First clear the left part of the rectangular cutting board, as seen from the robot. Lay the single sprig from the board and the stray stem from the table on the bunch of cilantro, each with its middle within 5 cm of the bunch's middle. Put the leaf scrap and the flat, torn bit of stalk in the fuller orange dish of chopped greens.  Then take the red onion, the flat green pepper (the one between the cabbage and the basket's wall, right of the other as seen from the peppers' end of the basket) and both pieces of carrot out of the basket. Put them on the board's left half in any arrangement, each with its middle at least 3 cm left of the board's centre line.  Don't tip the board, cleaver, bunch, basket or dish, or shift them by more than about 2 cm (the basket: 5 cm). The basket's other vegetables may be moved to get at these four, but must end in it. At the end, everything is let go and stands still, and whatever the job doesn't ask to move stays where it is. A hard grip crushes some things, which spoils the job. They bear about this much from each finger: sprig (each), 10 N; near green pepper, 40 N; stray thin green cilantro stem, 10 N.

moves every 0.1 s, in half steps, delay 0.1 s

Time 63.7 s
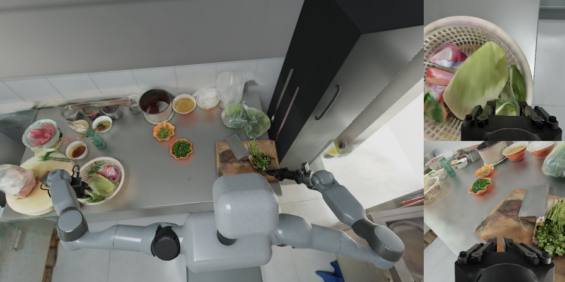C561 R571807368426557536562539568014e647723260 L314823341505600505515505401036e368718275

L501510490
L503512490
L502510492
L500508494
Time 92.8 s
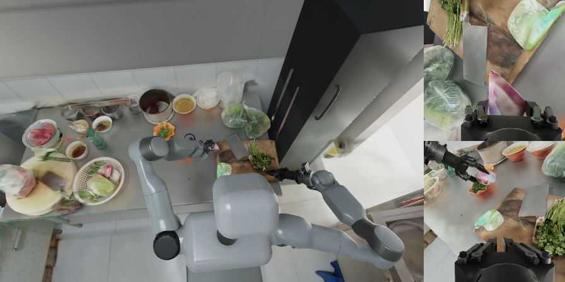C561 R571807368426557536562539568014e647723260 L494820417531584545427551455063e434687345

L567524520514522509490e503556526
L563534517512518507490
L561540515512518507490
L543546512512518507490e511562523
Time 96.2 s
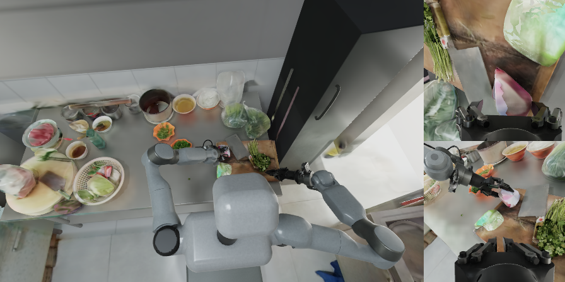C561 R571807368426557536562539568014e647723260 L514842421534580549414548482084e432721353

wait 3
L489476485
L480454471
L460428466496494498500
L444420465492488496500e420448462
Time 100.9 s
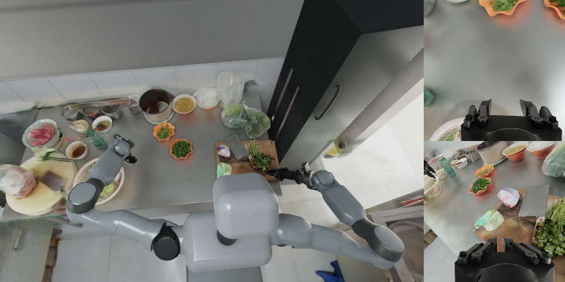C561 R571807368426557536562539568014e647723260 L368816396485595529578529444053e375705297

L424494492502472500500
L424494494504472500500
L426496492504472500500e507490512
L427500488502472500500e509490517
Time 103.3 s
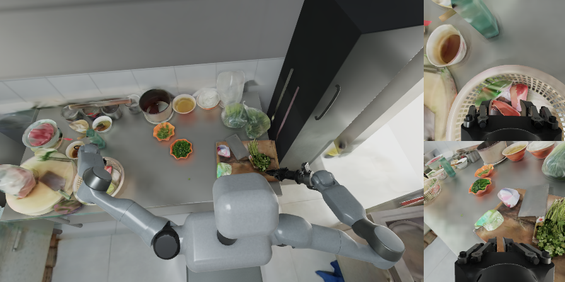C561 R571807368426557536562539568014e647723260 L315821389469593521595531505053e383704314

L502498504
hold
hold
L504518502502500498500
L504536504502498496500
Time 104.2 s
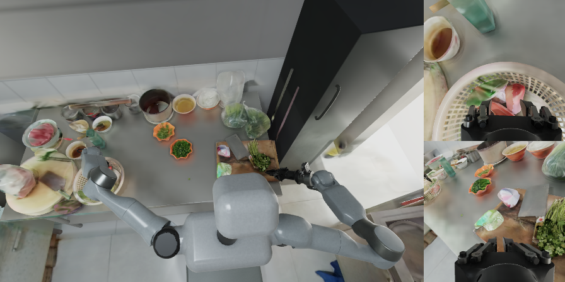C561 R571807368426557536562539568014e647723260 L316832389471593521596528508053e384712319

L498560500
L498554498
L502536504
L502528506
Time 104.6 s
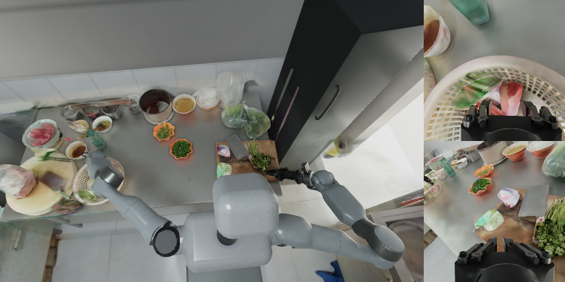C561 R571807368426557536562539568014e647723260 L315843389470593521595529508053e386720323

L502526506
L502526504
L502520504
L502510506
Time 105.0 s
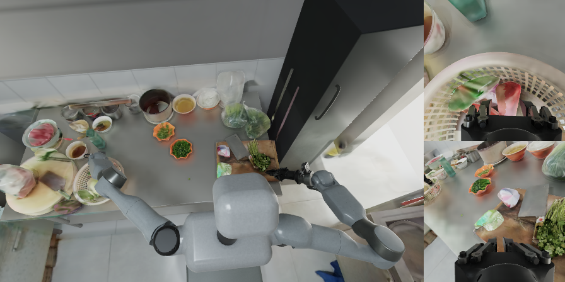C561 R571807368426557536562539568014e647723260 L315848389470593521595529508053e387725324

L500508506
L500510506
L500512506e511514513
L500510508e511514513
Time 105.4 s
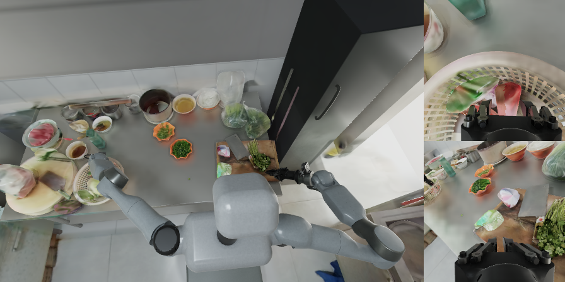C561 R571807368426557536562539568014e647723260 L315850389470593521595529508053e388728325

L496510504
L496506502
L502504502502500500492
L504500504502500500492
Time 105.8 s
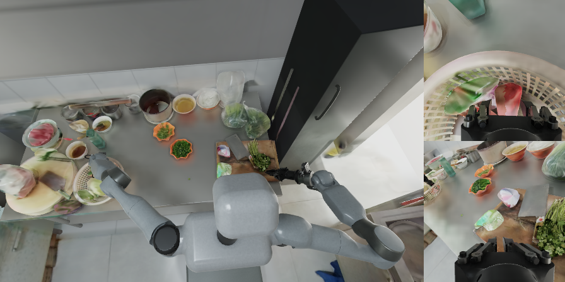C561 R571807368426557536562539568014e647723260 L314852390470593521595529508051e389731326

L506500502500500500484
L502500502500500500484
L502500502500500500484
L502500502500500500484
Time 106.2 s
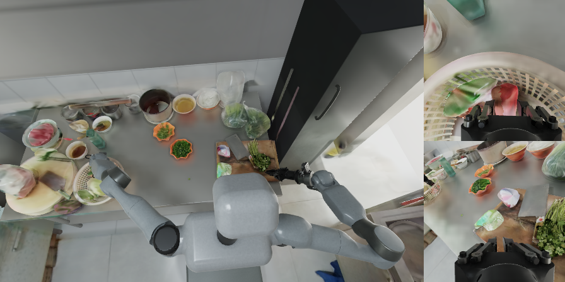C561 R571807368426557536562539568014e647723260 L314852390470593521595529508040e389731326

L502500502500500500492
L502500502500500500492
L500500500500500500492
hold
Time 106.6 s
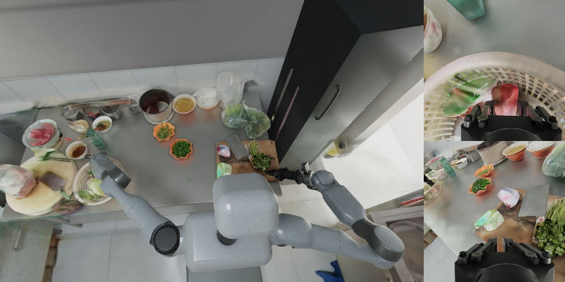C561 R571807368426557536562539568014e647723260 L314852390470593521595529508040e389730326

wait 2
L500482500
L500464500
L498442500
L496432496
L498416496
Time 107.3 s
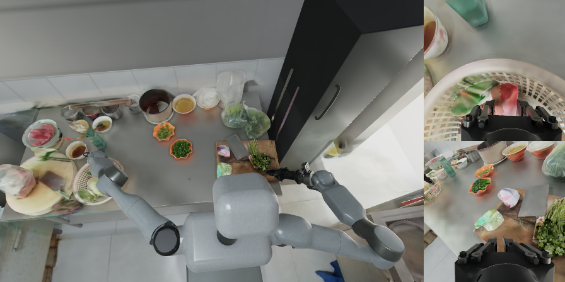C561 R571807368426557536562539568014e647723260 L315844391470593522595529508040e388722325

L498404494
L514396497
L532396496
L556430499500504498490
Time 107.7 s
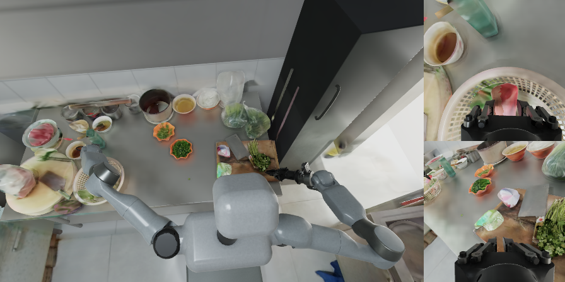C561 R571807368426557536562539568014e647723260 L316824391469593521595530508040e387706321

L568464498498510498490
L572484494494512498490e528444503
L570490496496514498490e533450512
L572494498496518500490
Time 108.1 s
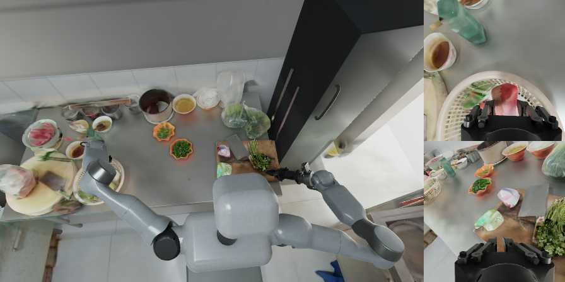C561 R571807368426557536562539568014e647723260 L329816392471593523596529502040e390692318

L569502490494516500490
L572504496494518498490
L572504498496518498490
L570504498496518500490
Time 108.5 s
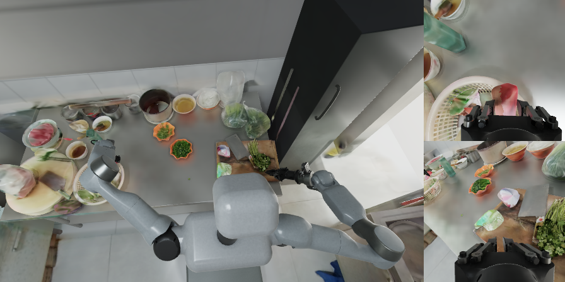C561 R571807368426557536562539568014e647723260 L341815392474594523595528491040e394686319

L572504498496520500490e531472514
L576504498496520498490e533472514
L570504494494518498490
L568504494496520500490
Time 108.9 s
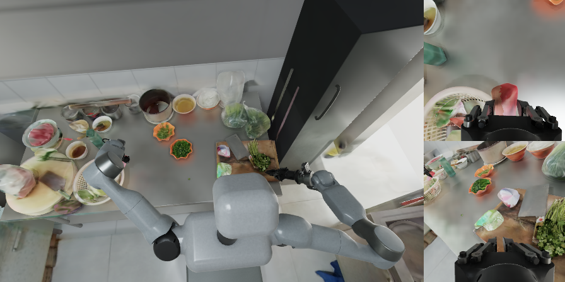C561 R571807368426557536562539568014e647723260 L356816392478594524593527478040e400681321

L574504500496522500490
L574504500496520500490
L572502500498520500490
L574502498498522498490
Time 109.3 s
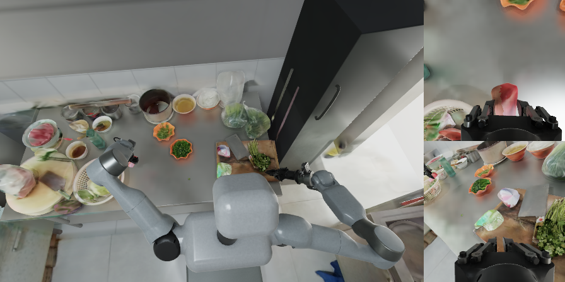C561 R571807368426557536562539568014e647723260 L372816392482595524589527462040e405677322

L572504498496522498490
L572504500496522500490
L576502500498524500490e506492498
L574502500498522498490e502494494
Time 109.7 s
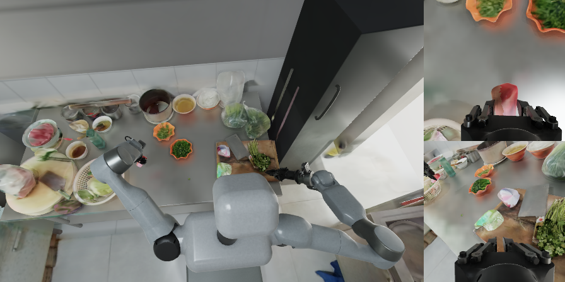C561 R571807368426557536562539568014e647723260 L386817392486596525582526448040e409674324

L572504498498520498490
L572504500500524500490
L572502500500524500490
L572502498498522500490
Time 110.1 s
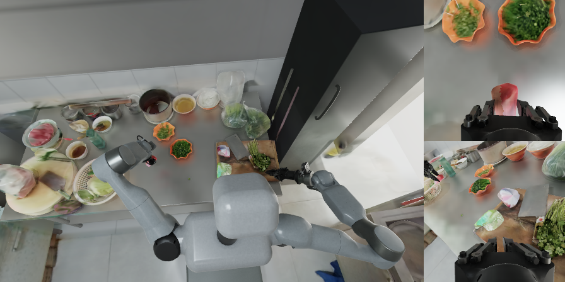C561 R571807368426557536562539568014e647723260 L400817393490596527573525436040e411672324

L574502500500524500490e508498504
L572502502500524500490e504500502
L572504498498522498490
L574504500500524500490
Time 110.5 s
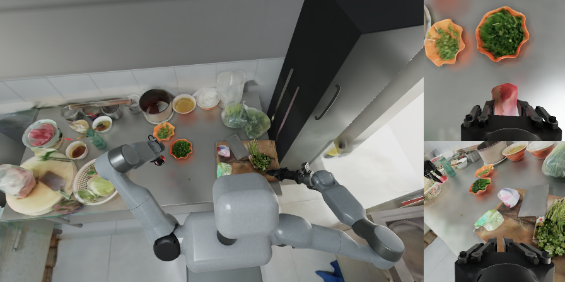C561 R571807368426557536562539568014e647723260 L415817393495596528561525425040e414671325

L572506496500524500490
L572506496500524500490
L572506498500524500490e507504510
L572506498500524500490e504508508
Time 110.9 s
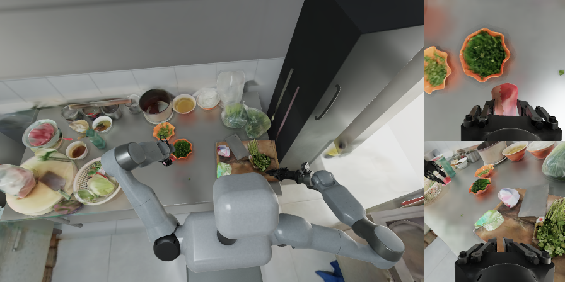C561 R571807368426557536562539568014e647723260 L429818394499596529548526416040e419671328

L572506498500522500490
L572504498502524500490
L572504498502524500490
L570506496502522500490e501514512
